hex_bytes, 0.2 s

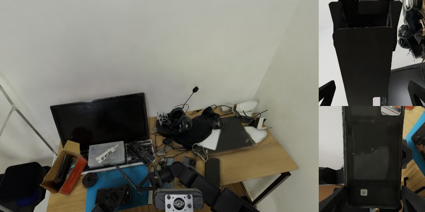R -88 789 292, -90 15 -41, -2 92 38, 69. L -150 793 297, 69 -24 69, -4 93 37, 94. Camera 946, -1 72 69, 100 1 0

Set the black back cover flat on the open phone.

8008008038008008006B77FE8067F78008008000F8
